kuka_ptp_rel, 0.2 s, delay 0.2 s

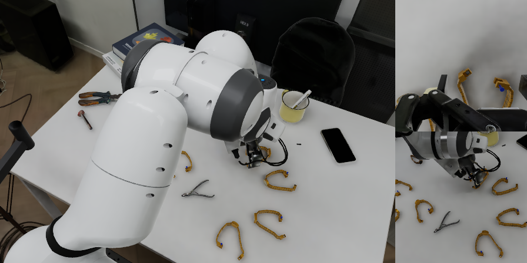R joints 1 47 -1 -108 3 155 44, 608 -7 27, -1 1 -100, 72 69 0, 89. Camera -11 -190 962, 53 32 -79, 52 -85 0

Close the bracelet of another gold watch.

PTP_REL {A1 -0.02, A2 0.56, A3 0.02, A4 0.26, A5 0.02, A6 0.30, A7 -0.02}
